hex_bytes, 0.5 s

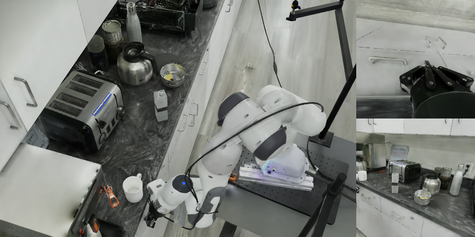R -123 1438 628, -41 91 4, -19 -4 -98, 0. Camera 1315, 0 78 62, 100 0 0

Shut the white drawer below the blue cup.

99F8485777FE8027F58B3
